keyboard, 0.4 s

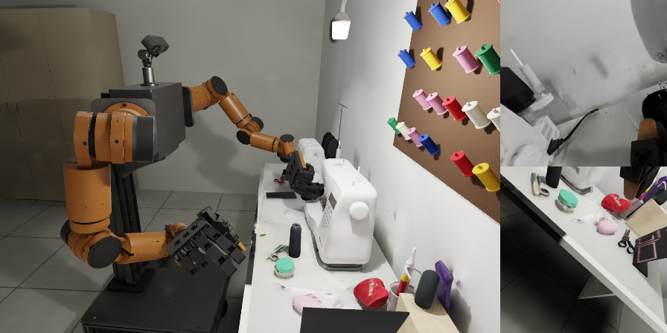R -43 520 681, 79 61 -5, 8 -1 100, 150, tips -94 -46 167, -184 -207 116, -160 -231 112, -38 -91 42, -19 -109 35. L 309 581 1289, 87 47 13, 25 -22 -94, 41, tips -91 74 149, -111 132 146, -71 132 148, -37 91 43, -19 109 34. Camera 715, 0 34 94, 100 0 0

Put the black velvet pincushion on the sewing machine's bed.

L> d2 f5 w1 z21 thumb -3 0 1 index -5 8 4 middle -12 17 4
